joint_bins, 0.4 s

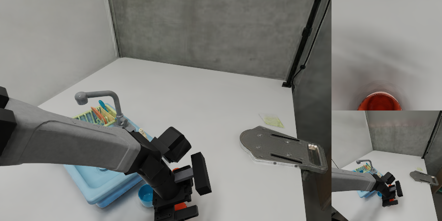R joints -27 146 103 -26 17 36, 443 -257 45, 17 -41 -89, -91 -41 1, 74. Camera 192 -371 565, 74 35 -58, 40 -92 -4

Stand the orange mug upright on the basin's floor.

127 134 132 130 128 128 254
